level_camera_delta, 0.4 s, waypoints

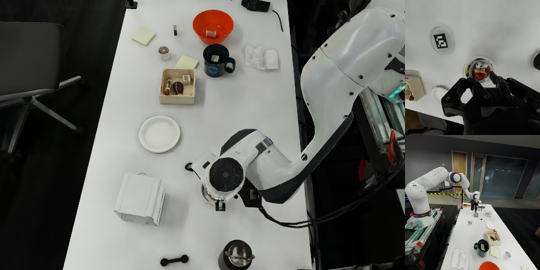R 52 918 278, 1 98 21, -2 21 -98, 48. Camera 1012, 0 89 45, 100 0 0

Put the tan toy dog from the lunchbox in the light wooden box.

R500515502499498500499
